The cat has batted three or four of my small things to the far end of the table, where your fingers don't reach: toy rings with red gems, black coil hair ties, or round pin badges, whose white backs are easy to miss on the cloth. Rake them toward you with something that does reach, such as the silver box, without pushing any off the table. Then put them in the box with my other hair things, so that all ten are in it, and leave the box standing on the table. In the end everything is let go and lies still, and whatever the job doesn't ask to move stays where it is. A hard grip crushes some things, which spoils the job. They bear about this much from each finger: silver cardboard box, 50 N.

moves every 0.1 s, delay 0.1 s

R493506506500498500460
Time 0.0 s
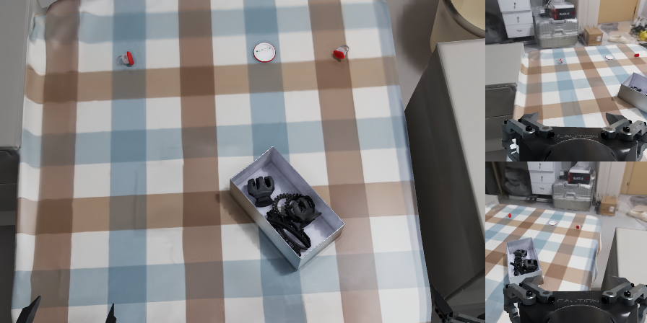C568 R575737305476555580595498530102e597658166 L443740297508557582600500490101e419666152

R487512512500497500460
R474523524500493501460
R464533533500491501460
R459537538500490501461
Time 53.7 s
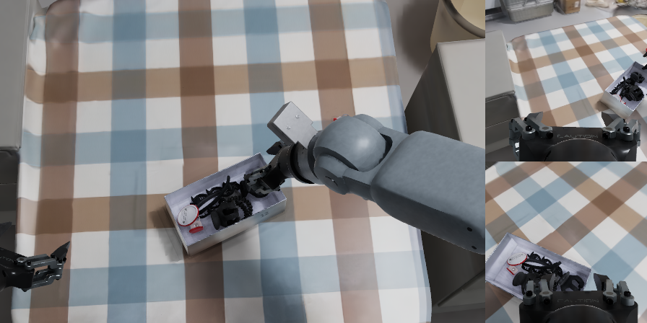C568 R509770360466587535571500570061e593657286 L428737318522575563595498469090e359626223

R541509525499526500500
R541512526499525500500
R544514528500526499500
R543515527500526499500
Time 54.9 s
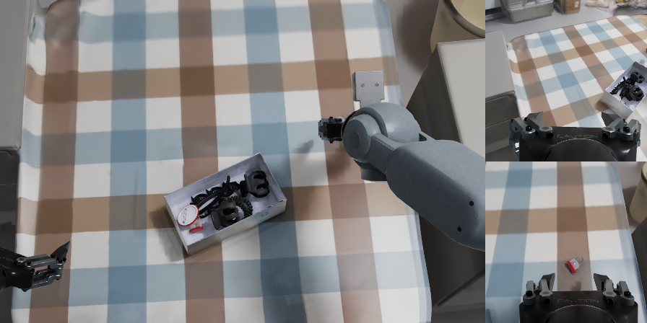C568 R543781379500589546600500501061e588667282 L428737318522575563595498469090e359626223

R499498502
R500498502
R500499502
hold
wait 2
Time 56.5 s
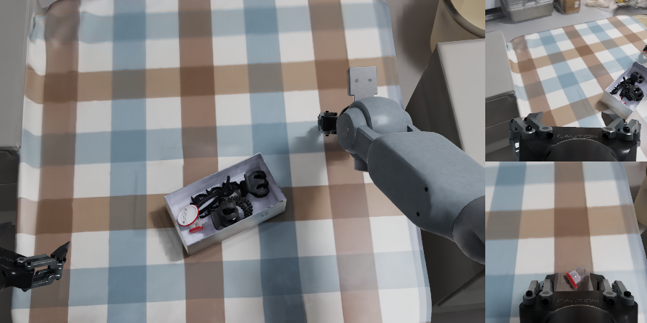C568 R544791387500588547600499501032e574670287 L428737318522575563595498469090e359626223

R500500499500499500468
R500501499500500500479
R500501498500500500480
R501501499500500500480
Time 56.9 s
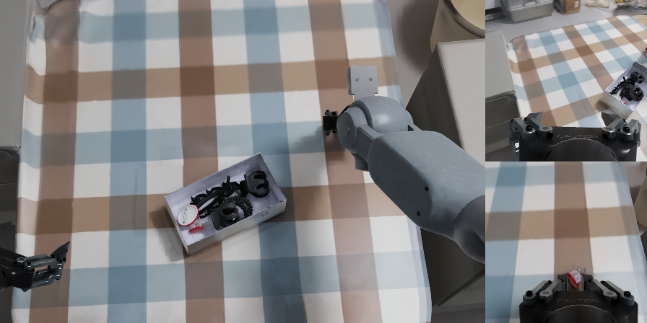C568 R544791387500588547600500501021e574670287 L428737318522575563595498469090e359626223

R500501499
R501494498
R501487497
R499471496
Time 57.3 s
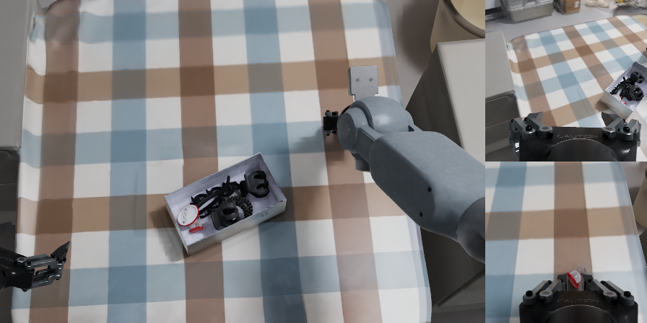C568 R545789386501588547600499501021e578669286 L428737318522575563595498469090e359626223

R496457496
R493453498
R492458497
R493476497
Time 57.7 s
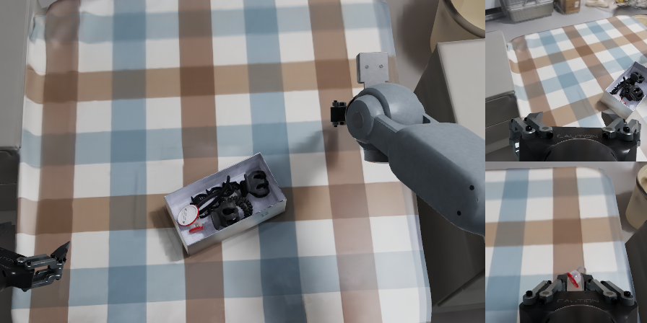C568 R545774383501588547600499500021e588664284 L428737318522575563595498469090e359626223

R495490501
R498498501
hold
hold
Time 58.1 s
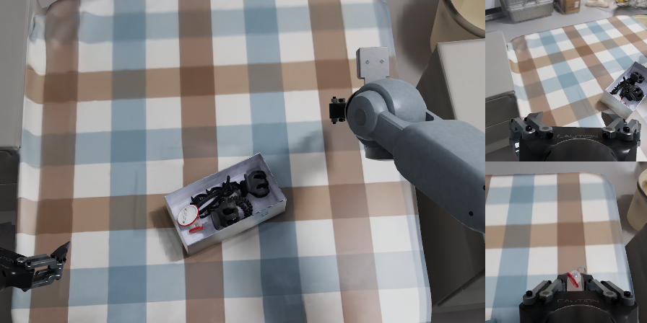C568 R544771384500588547600500501021e591663283 L428737318522575563595498469090e359626223

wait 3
R491499494500496500490
R482499487500492500490
R463500473500485500490
R449500462500480500490
R440501455499477501490
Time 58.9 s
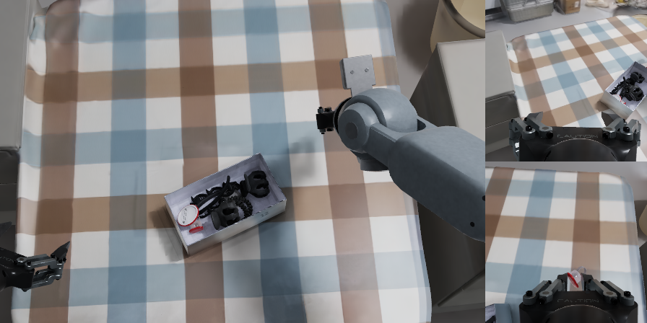C568 R532770376492588547598499519021e592662283 L428737318522575563595498469090e359626223

R439502453499476501490
R442501454500476500490
R441499456500476500490
R438498455499476500490e487493515
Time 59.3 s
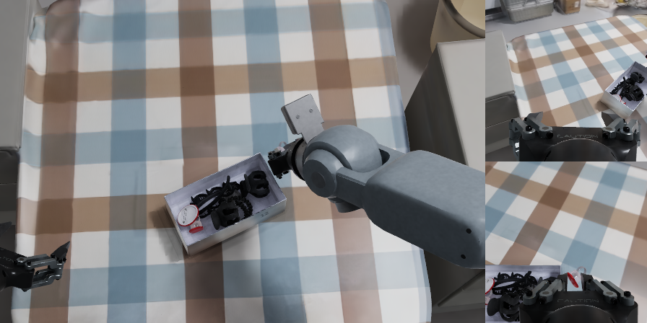C568 R508771359477588541586499551021e591662284 L428737318522575563595498469090e359626223

R439498456499476500490e483492517
R441499457500476500490
R443502457500477501490
R462515469500485500490
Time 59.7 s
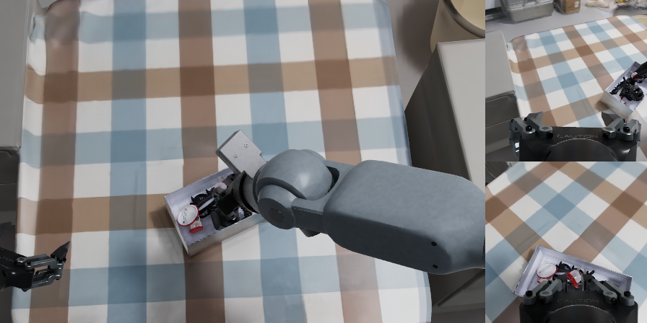C568 R484770342464588531564499577021e584660289 L428737318522575563595498469090e359626223

R482528484500492500490e478504507
R498532495e483505504
R505530499
R502516501
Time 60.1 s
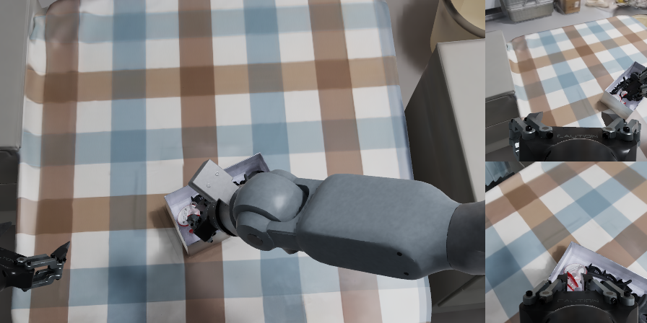C568 R479780339462588529559499581021e577662292 L428737318522575563595498469090e359626223

R501508497
R500502498499500500514
R500501498499500500511
R500501498500500500509
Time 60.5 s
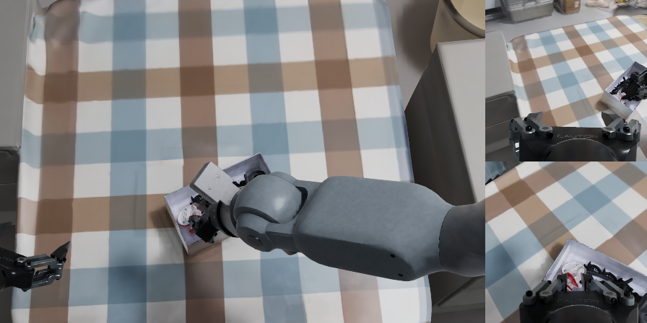C568 R479782339462588528559499581029e576663291 L428737318522575563595498469090e359626223

hold
hold
hold
hold
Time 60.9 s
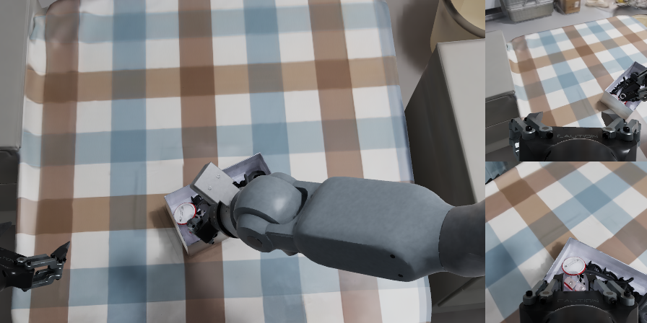C568 R479782338462588528559499581031e576663291 L428737318522575563595498469090e359626223

R500492500
R500484500
R500475502
R499469504e509480509
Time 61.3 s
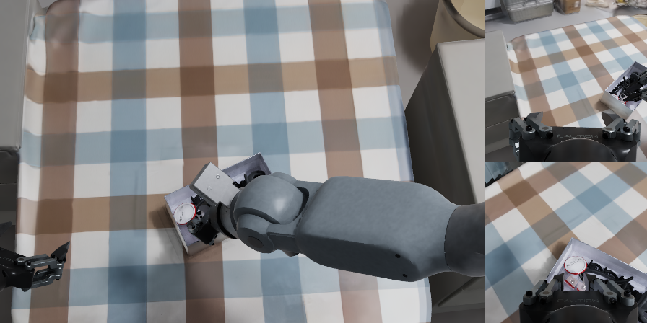C568 R479777338462588528559499581031e577661292 L428737318522575563595498469090e359626223

R498479502e505484508
R499491502
hold
hold
